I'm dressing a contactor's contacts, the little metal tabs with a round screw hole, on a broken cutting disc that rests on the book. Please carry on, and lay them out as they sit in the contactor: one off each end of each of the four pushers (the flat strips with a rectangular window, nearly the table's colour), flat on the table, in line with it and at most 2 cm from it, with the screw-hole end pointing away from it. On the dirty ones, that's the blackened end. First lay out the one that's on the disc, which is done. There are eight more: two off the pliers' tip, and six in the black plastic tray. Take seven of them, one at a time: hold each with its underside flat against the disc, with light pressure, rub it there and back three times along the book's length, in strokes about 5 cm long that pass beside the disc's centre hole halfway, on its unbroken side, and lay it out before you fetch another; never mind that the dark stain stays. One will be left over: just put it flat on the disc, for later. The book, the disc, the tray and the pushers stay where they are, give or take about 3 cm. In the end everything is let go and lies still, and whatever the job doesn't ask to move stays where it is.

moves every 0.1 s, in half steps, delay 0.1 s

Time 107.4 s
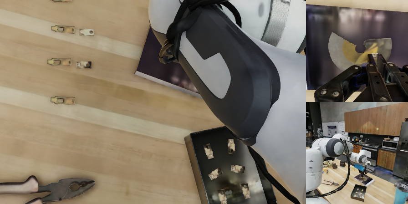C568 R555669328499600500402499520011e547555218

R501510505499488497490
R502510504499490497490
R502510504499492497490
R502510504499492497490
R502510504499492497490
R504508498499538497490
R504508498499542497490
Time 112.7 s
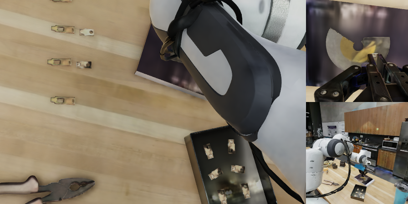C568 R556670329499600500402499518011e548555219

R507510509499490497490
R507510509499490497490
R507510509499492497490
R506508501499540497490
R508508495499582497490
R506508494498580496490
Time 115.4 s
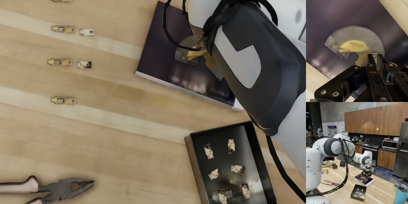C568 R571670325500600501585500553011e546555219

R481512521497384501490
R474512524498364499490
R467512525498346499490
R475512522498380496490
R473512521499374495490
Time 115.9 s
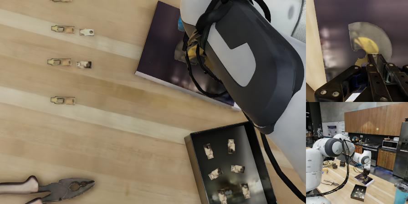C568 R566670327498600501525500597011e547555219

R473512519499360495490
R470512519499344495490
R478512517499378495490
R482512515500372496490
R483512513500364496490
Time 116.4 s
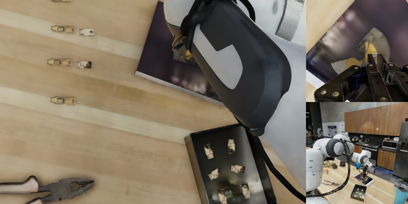C568 R561670328498600500447499585011e547555219

R488512512500388496490
R494512510500426496490
R499512509500462496490
R502512508500478496490
R502512508500486496490
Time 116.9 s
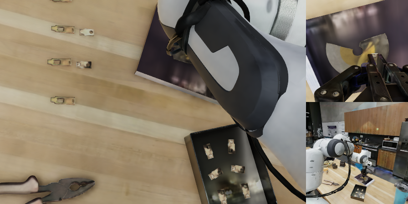C568 R558670329498600500413499549011e548556220

R502512508500488496490
R502512508499490497490
R502512508499490497490
R504512509499490497490
R502500508499488497490
R500490507499486497490
R473476510500472496490
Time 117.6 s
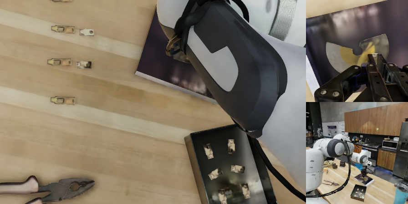C568 R558670329499600500412499548011e548556220

R446464510500460496490
R408462510500440496490
R382460511500426496490
R369460513501408494490
R368462515504398493490
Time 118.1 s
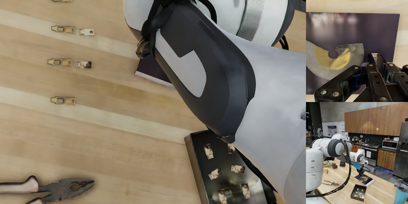C568 R543669329498600499402499522011e546556220

R370466516504386493490
R373468518504380493490
R374472521504374493490
R374474525506372494490
R376480529506374494490
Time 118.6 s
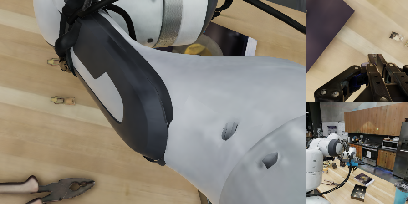C568 R516667328499600500412499453011e540556220

R378484530506376494490
R398492530506384494490
R416498532506390494490
R447506531505404496490
R469508533507414497490
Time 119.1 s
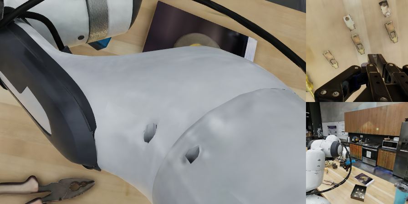C568 R494669328499600501465501406011e536559223

R488506532507434497490
R498502534508450498490
R503496534507468500490
R504492533507480500490
R502486532507486500490
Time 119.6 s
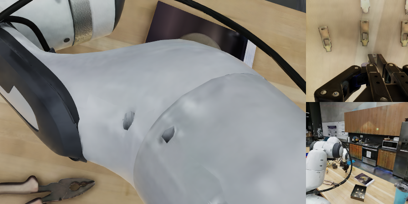C568 R491675328499600500497500400011e535562227

R503488530507490500490
R503488530507490500490
R503488530507492500490
R503488530507492500490
R503488530507492500490
R503488530507492500490
R503488530507492500490
R501488526507492500490
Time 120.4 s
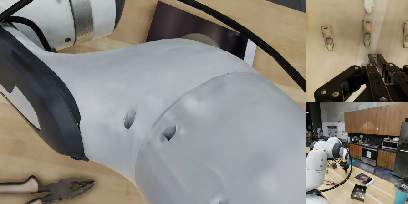C568 R491675329500600501500501400011e535562227

R500488519504494500490
R498488511
R498492503
R498494499
R500498496
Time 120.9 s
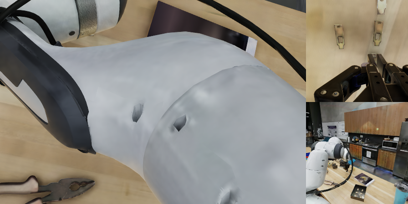C568 R491673333499600504503504400011e536563228

R501500494
R501500494
R501500494
R501500494
R501500494
R501500494
R502500497
R502500497
hold
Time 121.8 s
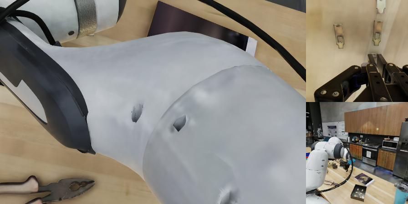C568 R491673332499600504503504400011e536563228

hold
R501502498
R501506498
R501508498
R501508498
R501508498500502500514
R500508500500502500511
R500508500500502500511
R500506500
R500504500
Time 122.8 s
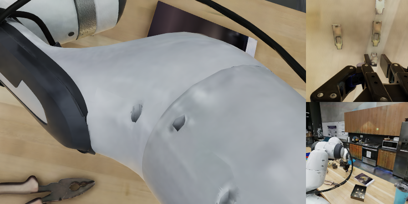C568 R492674332499600503503503400023e536563228

hold
hold
hold
hold
hold
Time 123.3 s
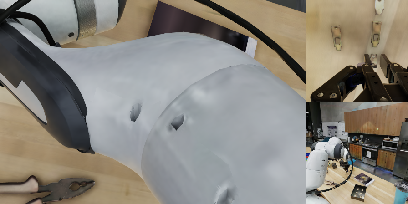C568 R492674332500600503502503400022e536563228

hold
R499478502502500501507
R502454501502502501507
R527422481500510500507
R554394464500520500500
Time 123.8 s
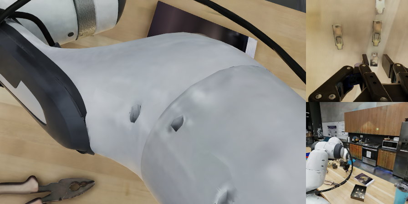C568 R492673332499600504501504400029e537562227

R596406429498532499500
R627428399497542501500
R649460374496554502500
R658480363497562505500
R655490364499570506500
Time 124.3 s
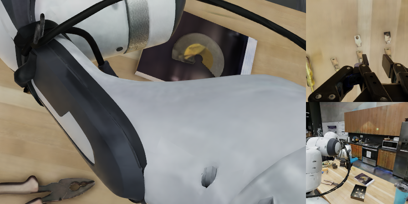C568 R510661324503600505478505403029e541553214

R650492366501574505500
R645492370501576505500
R641490372504578505500
R639488376504578505500
R640486378504576505500
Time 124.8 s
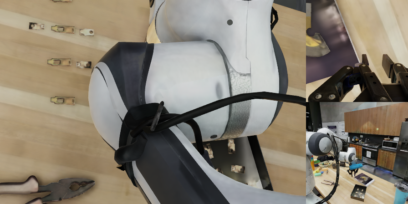C568 R540661303505600502436505424029e547546194

R637494383505570503500
R634500389505566503500
R597524415506558501500
R564542440504550500500
R528546468503536499500
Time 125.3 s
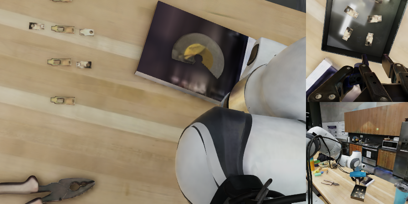C568 R565665283504600502408504462029e550544178

R509544485501526498500
R505532496501514498500
R505526503499508497500
R507518504
R506514506
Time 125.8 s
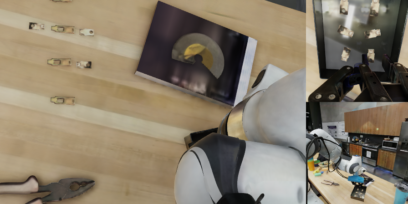C568 R566671281504600502404504472029e550544179

R506508506
R507504504
R507500504
R507498504
R507498504
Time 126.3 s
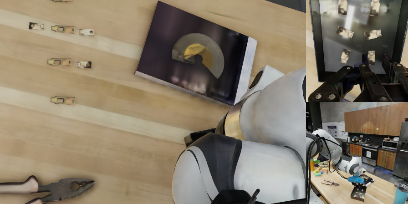C568 R566673281504600501404504473029e550544181

R507498504
R507498504
R507498504
R505498503
R502498504
R501498503
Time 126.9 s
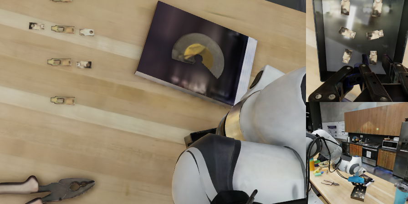C568 R567673281505600502404505473029e550544181

R500498504
R500498504
R500498504
hold
hold
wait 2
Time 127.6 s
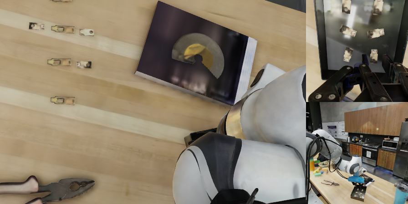C568 R567672282505600502404505473029e550544181

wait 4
R499502497
R499510497
R499514497
R501518498
R500520500
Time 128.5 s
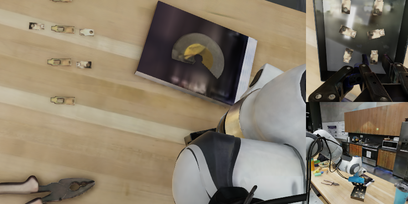C568 R567673281505600501404505473029e550544182

R501520503
R501520503
R501520503
R501522503
R501524503
R502524501503498499492
R502524501503498499492
R500524500503498499485
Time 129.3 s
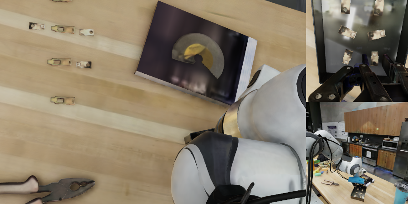C568 R567674282505600501404505472025e550544183

R501528498502500501493
R502528497502500501491
R503528495
R503528495
R503528495
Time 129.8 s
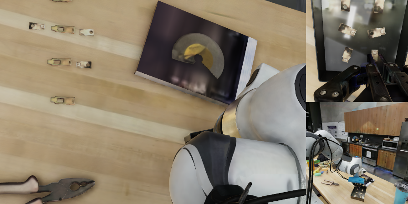C568 R566674282505600502404505472013e550544183

R503528495502500501487
R503528495502500501487
R503528495502500501488
R503528495
R503526495
R503526495
R503526495
R503526495
R503526495
R503526495
R503526495
R503526495
R503524495
R500500500
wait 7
R500482500500502500490
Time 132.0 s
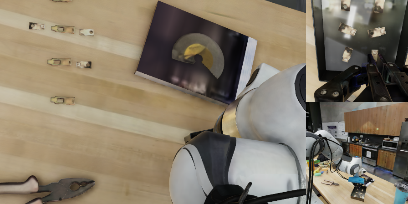C568 R566674282505600502404506472011e550544183

R498466499
R493428519499516502490
R489394535499530502490
R479400583498548503490
R469422623499558506490
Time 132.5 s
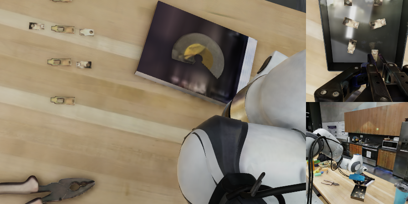C568 R567665288506600502401506484011e550544185

R459458655498568508490
R455492678494572510490
R454520684493570512490
R456532683492566514490
R462542650493552512490
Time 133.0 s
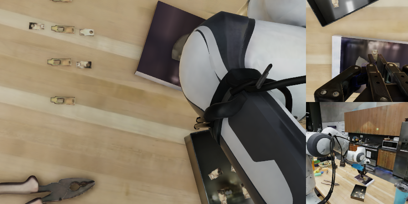C568 R563658313505600503403504523011e551547199

R468542616494542510490
R473540570495526509490
R477534535495514509490
R478522513496506507490
R480514502496504507490
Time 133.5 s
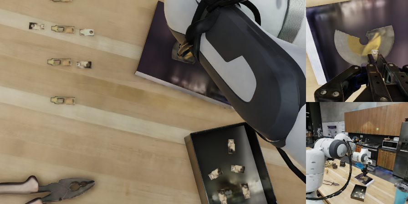C568 R561667331503600501409502542011e552555219

R481508500499504506490
R480508502499504506490
R481508500499502506490
R481512500499502506490
R482512499499502506490
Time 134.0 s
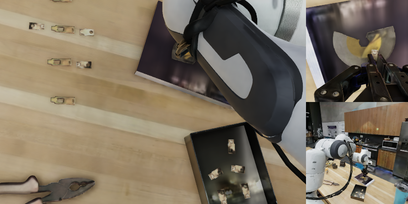C568 R561668330503600500410503543011e552556220

R484512495500502507490
R484512493500502507490
R484512488500502507490
R485510486500502507490
R484508488501502505490
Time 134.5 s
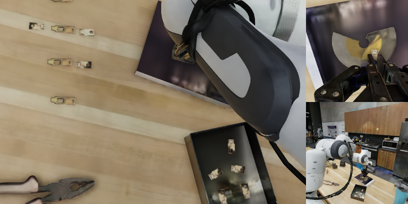C568 R561669330503600500410503543011e552556221

R484508488501502505490
R485508486499502506490
R485508486499502506490
R485508486499502506490
R485508486
R488508486
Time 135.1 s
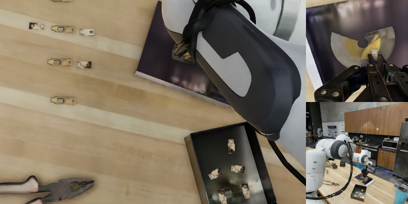C568 R560669331502600500410501544011e553556221

R489508487
R491508488
R491508488
R491508488
R487508490499464502490
R482508494497430501490
R482508494497420501490
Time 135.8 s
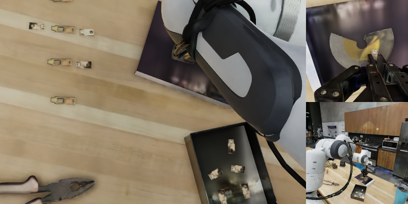C568 R559669330501600500407501538011e552556220

R482508494497426501490
R494508490499502502490
R505508487499566502490
R508508486499578502490
R513508482497604501490
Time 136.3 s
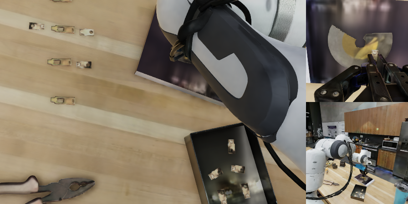C568 R558669330500600501406500534011e552556220

R516508481497620501490
R513508482497602501490
R518508478497614501490
R521508476497624501490
R519508476497602501490
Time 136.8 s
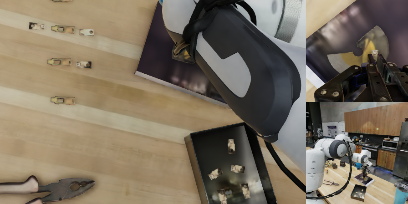C568 R560669329500600501445499583011e551556220

R525508473497614501490
R531508472497630501490
R538508471497646501490
R531508474497614501490
R531508474497618501490
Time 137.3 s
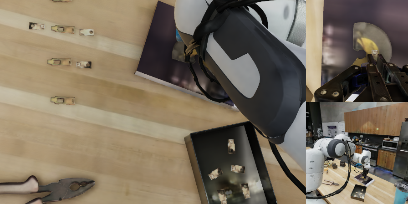C568 R565669327500600501522499597011e551555219

R530508476497632501490
R530508476497646501490
R521508480497612501490
R513508482497568501490
R505508484497530501490
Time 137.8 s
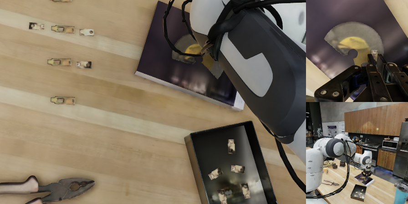C568 R571669325500600501585500553011e550555218

R501508487497512501490
R500508488497506501490
R498508487
R498508487
R498508487
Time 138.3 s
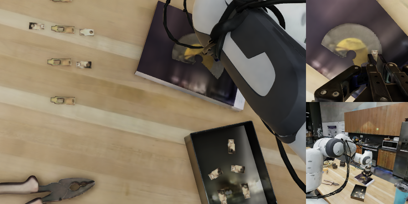C568 R571669325500600501589500545011e550555218

R498508487
R495510497498450499490
R490510506497406498490
R490510508497406498490
R481510512497386498490
R475510518497366498490
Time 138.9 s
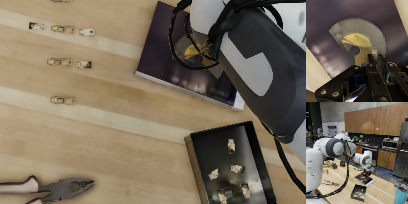C568 R570669325499600501568500574011e550555218

R469510521498348496490
R477510519498382496490
R474510520499376495490
R473510521499362495490
R471510522499346495490
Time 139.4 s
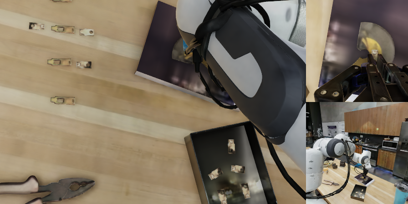C568 R564669327498600501494499600011e550555218

R481510521499380495490
R481510521499374495490
R483510520500366493490
R489512519499390495490
R499512518499430495490
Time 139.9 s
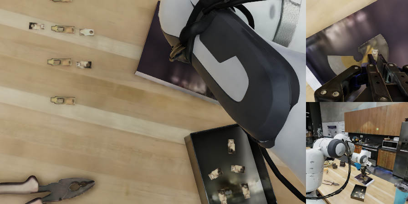C568 R557669328498600501418498557011e551555218

R506512517499466495490
R511512516499482495490
R511512516499488495490
R511512516499492495490
R511512516498494496490
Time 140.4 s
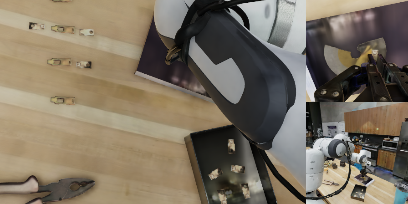C568 R556669328498600501411498546011e551555218

R511512516498496496490
R512512514
R512512514
R512512514
R512512514
R520510514
R528510516498500496490
R529510515
R531510514
R533508515
